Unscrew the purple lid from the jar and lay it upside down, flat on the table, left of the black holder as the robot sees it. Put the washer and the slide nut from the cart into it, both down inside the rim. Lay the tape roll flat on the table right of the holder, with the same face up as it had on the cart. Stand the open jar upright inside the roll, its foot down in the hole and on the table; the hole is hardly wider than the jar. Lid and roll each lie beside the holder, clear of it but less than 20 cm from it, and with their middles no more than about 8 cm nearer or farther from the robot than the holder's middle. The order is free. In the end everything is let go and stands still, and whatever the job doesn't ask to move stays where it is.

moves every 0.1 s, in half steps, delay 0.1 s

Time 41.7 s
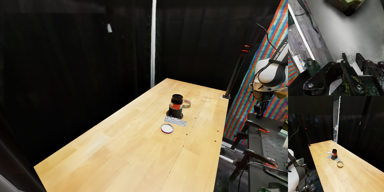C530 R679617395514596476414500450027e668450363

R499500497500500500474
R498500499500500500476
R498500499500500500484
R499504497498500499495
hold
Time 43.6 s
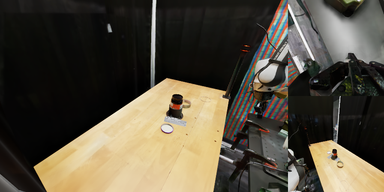C530 R679617394514596476414500450000e668450363

hold
R500496500500500500540
R500492500500500500540
R501494498500500500540
R499494496500500500533
R499494497500500500524
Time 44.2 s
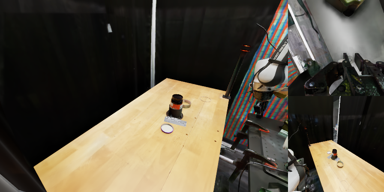C530 R679617395514596476414500450030e668450363

R499494497500500500515
R499494497500500500506
R499494497
R499494497
R501494498
R501494498
R500494500
R500494500
R501494498
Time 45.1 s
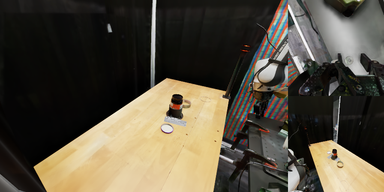C530 R679617395514596475414500450045e668450363

R501496498
hold
R501500496
R501500496
R501500496
hold
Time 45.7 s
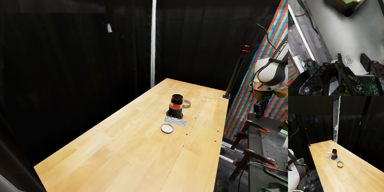C530 R679617395514596476414500450045e668449362

hold
hold
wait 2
R501502503502500501482
R501504504502500501482
R501506504502500501484
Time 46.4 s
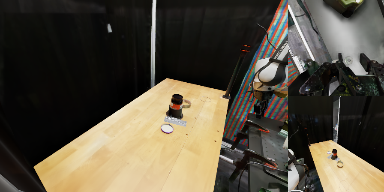C530 R679616394514596476414500450033e668449362

R501508504502500501494
R501508504
R501510504
R501510504
R501512504
R501514504
R501514504
R501516504
R501516504
R501518504
R501520504
R501520504
R501520504
R501520504
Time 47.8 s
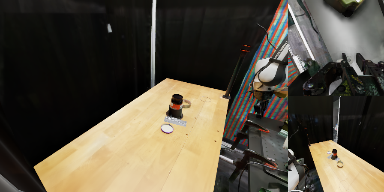C530 R679617394514596476414500450027e668450363

R501522504
R501520504
R501516504
R500500500
hold
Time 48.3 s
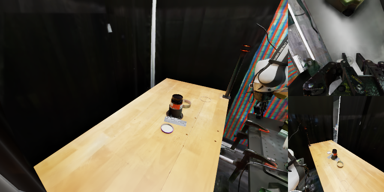C530 R679618394514596476414500450027e668450364

R500498500
hold
R500498500500500500473
R500498500500500500473
R500500500500500500475
R501500498500500500483
R501500498500500500483
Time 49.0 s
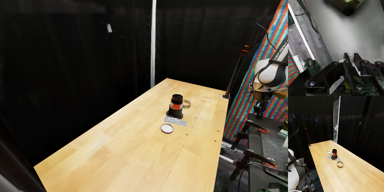C530 R679618395514596477414500450017e668449361

R501500498500500500483
R497478503
R494458506
R473414504
R451374501
R406376484500492500490
R366392465501486503490
R337428445501480503490
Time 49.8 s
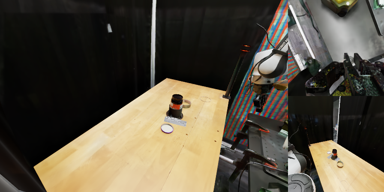C530 R670603396516596477415501447017e668444349

R328454433499478504490
R329472431497476501490
R332478435497476501490
R333480439497478501490
R331480443497478503490
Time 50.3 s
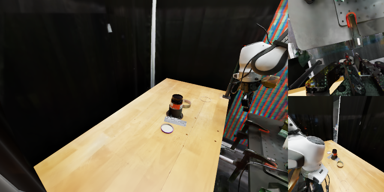C530 R639598384519596481425502433017e664441336

R328478448495478503490
R324480447496478501490
R322484446494478500490
R319490443492478499490
R319494443490478499490
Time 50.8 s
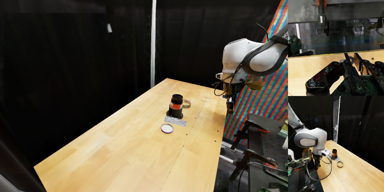C530 R609594375521597487438503422017e656442335

R317496442490478499490
R317498442490476499490
R317500442490476497490
R319500443491474495490
R319500443493474496490
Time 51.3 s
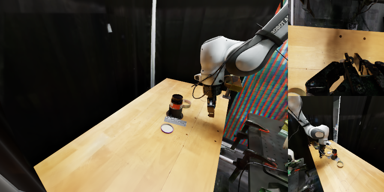C530 R578591366522597489451502413017e644447341

R315506448494476494490
R314510452494476494490
R317534474494480494490
R321556494492484493490
R343586522492490493490
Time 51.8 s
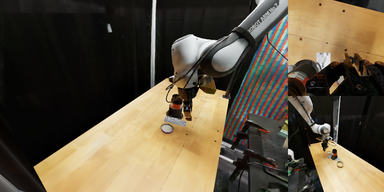C530 R547591359523597493464502407017e628458348

R362610543492496493490
R402612537494498494490
R434602521494498494490
R460568500496498494490
R474536489497496497490
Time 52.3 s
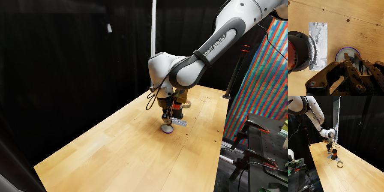C530 R532608367525596491465500406017e614474356

R479512487
R483502486
R487500487
R490502486
R494504487
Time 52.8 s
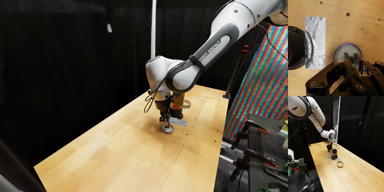C530 R530609366525596491466501406017e612478357

R494506492
R497506495
R498504499
R500502500
hold
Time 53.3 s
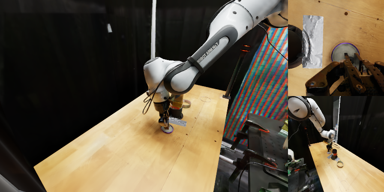C530 R529610366526596492467501406017e611479356

R501498496
R501498496
R501498496
hold
hold
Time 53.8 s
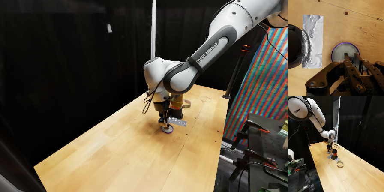C530 R529610365526596491467500406017e610479356

hold
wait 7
R502498501500500500519
R502498501500500500519
R502498501500500500519
R502498501500500500511
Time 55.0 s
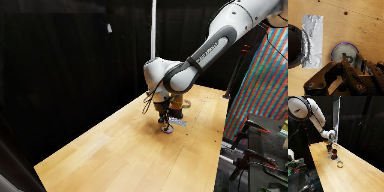C530 R529610365526596491467500406034e610479356

hold
hold
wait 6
R508472496498502499500
R511442493498504499500
R551416479489522494500
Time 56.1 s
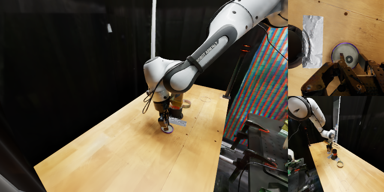C530 R529608365526596490466499406037e613476356

R590400464482540490500
R630406456475556486500
R656418454473564485500
R672444457474570483500
R681464460476570482500
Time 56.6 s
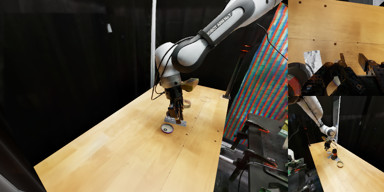C530 R548591357526589464439487422037e626463356

R684486464476570482500
R681500467478570482500
R678508472480570485500
R672512476480568485500
R671512480479568487500
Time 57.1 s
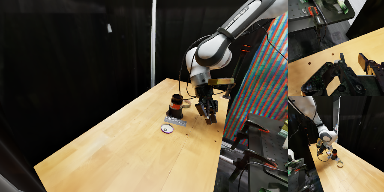C530 R582590350516575436410484459037e643451353

R669510484481568487500
R667510485482568486500
R667510485480566485500
R664510482480566485500
R661508479478566484500
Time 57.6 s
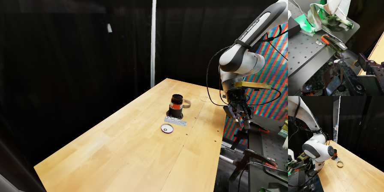C530 R615594346492563422400491503037e654447352

R627528451483560486500
R593546423492552487500
R543558415504532489500
R510564417511514487500
R497548451512504489500
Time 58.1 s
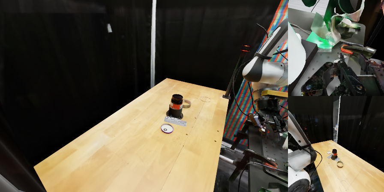C530 R632600332470557424406498535037e660446353

R494534479509498490500
R497522503506498494500
R498516514506498496500
R499514515506500496500
R499514515
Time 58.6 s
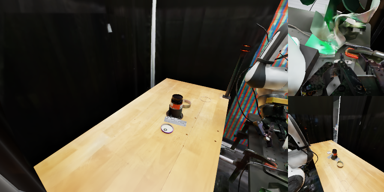C530 R632603328472560425406499534037e658447353

R499512510
R496508505
R496504505
R496502505
R496502505
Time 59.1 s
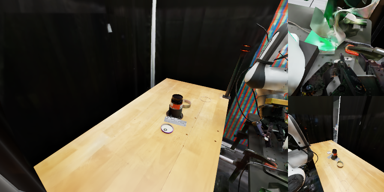C530 R632604329473562426406499534037e658447354

hold
hold
hold
hold
hold
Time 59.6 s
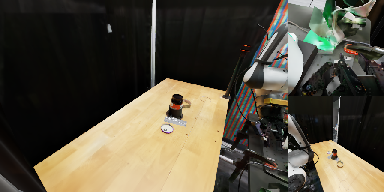C530 R631604330473562426406500534037e657447355

R501506492
R498514487
R495524477
R494530473
R495532471
R495532471499496504500
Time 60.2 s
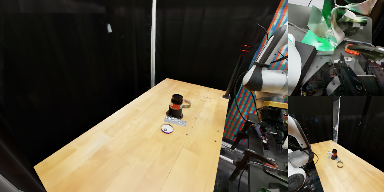C530 R631608327474562426406502535037e655449358

R494526481498496506500
R496522488500496506500
R495518496
R496516499
R496512499
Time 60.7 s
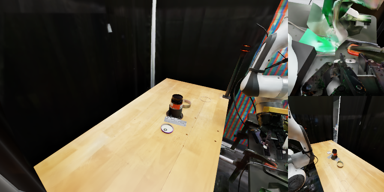C530 R630612324474562426406502534037e652453364

R496510499
R497508497
R499508497
R499506497
R499506497
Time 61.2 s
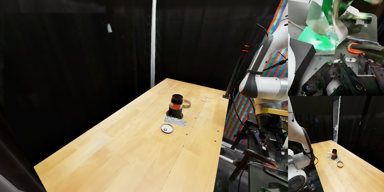C530 R630613324474562425406502534037e651455366

R498504499
R498504499e491504501
Re492502499
hold
hold
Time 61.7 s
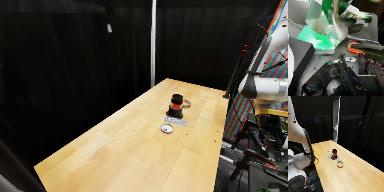C530 R630614324474562426406501533037e651455366

hold
hold
hold
hold
hold
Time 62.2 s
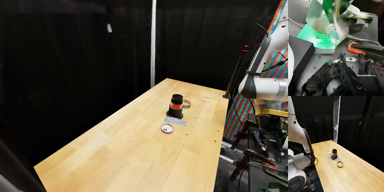C530 R630614324474562426406500533037e650455366

hold
R498502499
hold
R498504499
R498506499
R498506499
R498508499
R500500500
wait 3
R500500500500500500464
R500500500500500500464
R500500500500500500466
R499502502500500500476
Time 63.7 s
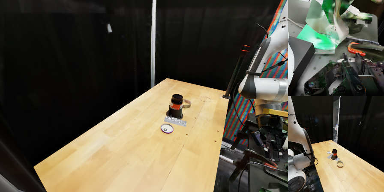C530 R630614324473561426406499534023e651455366

R499502502500500500478
R501502503500500500478
R499502502500500500478
R499502502
R499502502
R501502503
R501502503
R499502502
R499502502
R501502503
R501502503
R504484512
R509466524
R521432559496500501490
R530400588491500501490
R504388609494488504490
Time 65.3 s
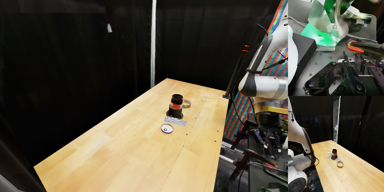C530 R632610330474559423405499531023e653453364

R475388614498474506490
R422412584508450507490
R382438552517432506490
R353460524524420504490
R342472507526414504490
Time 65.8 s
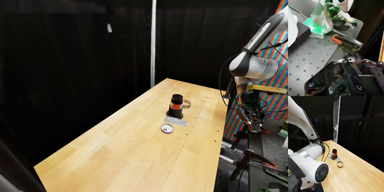C530 R618596348491563423401489503023e654448354

R340476507528414505490
R343482516528416505490
R345488525527418507490
R343492531525420506490
R340494532526420504490
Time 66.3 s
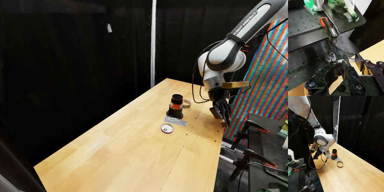C530 R586592350524579443417487446023e641451351

R338494533526420504490
R335498534526422504490
R332502538526426504490
R337524548523440501490
R343542560517452499490
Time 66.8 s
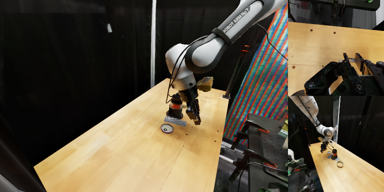C530 R556592355539589475455495411023e625463353

R363570571509470497490
R381592581506484496490
R419594566502492494490
R451584547502496494490
R472550527
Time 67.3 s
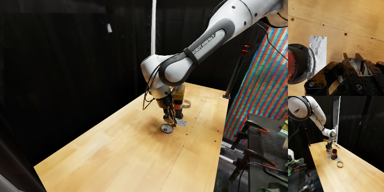C530 R537608365541590483465498406023e610481357

R485516514
R489492509
R493480508
R497482510
R501484509
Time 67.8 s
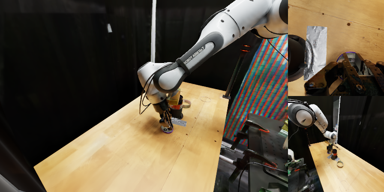C530 R534611366542589483465499406023e607487358

R502488507
R503492505
R503496503
hold
hold
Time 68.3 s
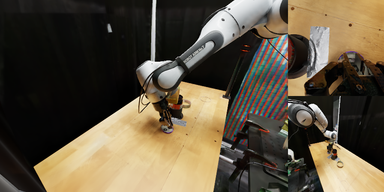C530 R534610367543589485467500406023e607487358

hold
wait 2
R501498498500500500540
R501496498500500500540
R500494500500500500540
R502494501500500500540
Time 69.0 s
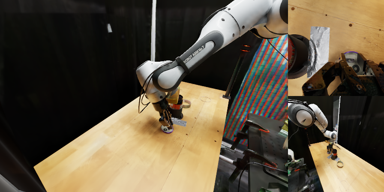C530 R534610367543589485467500406041e607487357

R500466500499502502540
R499438502501502503538
R498392508505510510529
R494356511508518520520
R503334516512526527510
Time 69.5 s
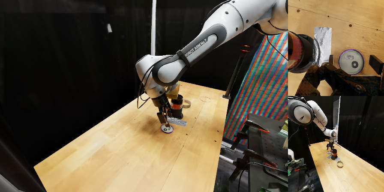C530 R532599370539591488465502406087e611480356

R512326521514532534500
R540358551517536539500
R566394576518538542500
R593448602517536539500
R607486617517536537500
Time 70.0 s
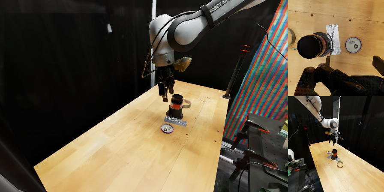C530 R533572383516599494448503415088e626461352

R599546597513530532500
R581592573508522526500
R551614529503512518500
R527616502501506511500
R505602491499502508500
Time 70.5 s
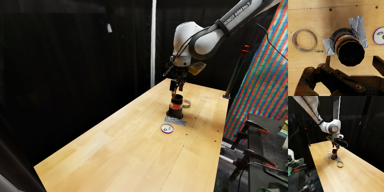C530 R548584399503600500437502423088e635455353

R496588492500502506500
R493560496
R494536498
R494516500
R494506500
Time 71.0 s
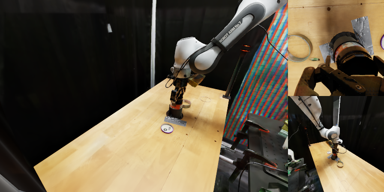C530 R548595398502600499437500422088e632458356

R494504500
R494504500
R496506499
R499506497
R501506498
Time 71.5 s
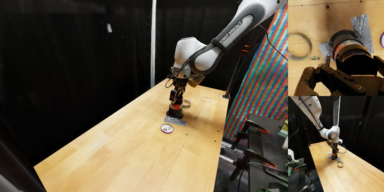C530 R547595398500600500436500423088e632458356

R501504498
hold
hold
hold
hold
R500500500500498500460
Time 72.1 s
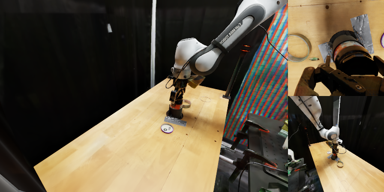C530 R547595398500600500436500423088e632459356

R500500500500498500460
R500500500500500500460
R500500500500500500460
R500500500498500499460
R500500500498500499460
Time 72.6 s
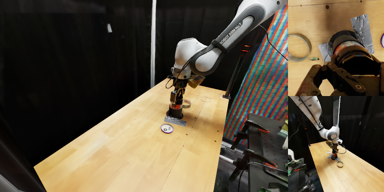C530 R547595398500600500436500423072e632459356

R500500500498500499460
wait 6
R500478500
R500458500
R500436500
R500416500
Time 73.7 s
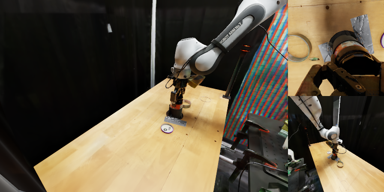C530 R547595398501600499436500423072e633458356

R500398500
R500388500
R508362507505498504490
R518342516506498506490
R557368552510498514490
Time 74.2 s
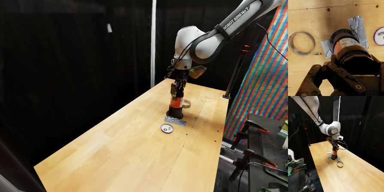C530 R547580399501600499436500424072e638453352

R593400587517498520490
R628450611522498524490
R640488617526500530490
R621540594527500532490
R595576571529498533490
